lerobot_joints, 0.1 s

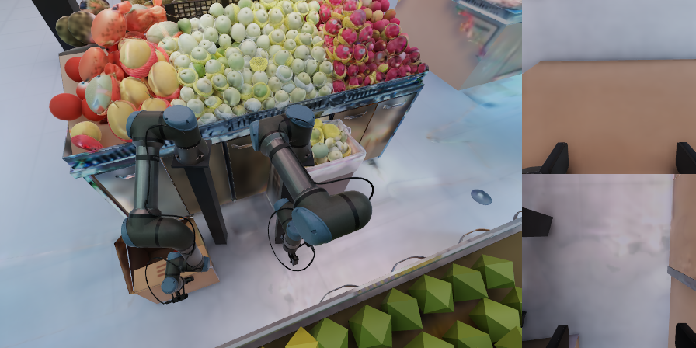R joints -250 -175 -128 32 89 -89, -338 -214 655, 0 -1 -100, -94 -33 0, 87. L joints 89 -212 -56 -17 85 -19, -390 401 312, 25 8 -97, -31 95 0, 88. Camera -745 -70 1891, 59 -1 -80, -1 -100 0
{"right_j1.pos": -250.0, "right_j2.pos": -174.7, "right_j3.pos": -127.7, "right_j4.pos": 31.6, "right_j5.pos": 88.7, "right_j6.pos": -89.5, "right_grip.pos": 99, "left_j1.pos": 88.7, "left_j2.pos": -212.3, "left_j3.pos": -56.3, "left_j4.pos": -17.0, "left_j5.pos": 85.4, "left_j6.pos": -18.8, "left_grip.pos": 100}

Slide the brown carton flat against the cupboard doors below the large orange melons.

{"right_j1.pos": -250.0, "right_j2.pos": -174.7, "right_j3.pos": -127.7, "right_j4.pos": 31.6, "right_j5.pos": 88.7, "right_j6.pos": -89.5, "right_grip.pos": 100, "left_j1.pos": 87.8, "left_j2.pos": -212.1, "left_j3.pos": -58.6, "left_j4.pos": -15.7, "left_j5.pos": 84.8, "left_j6.pos": -20.1, "left_grip.pos": 100}
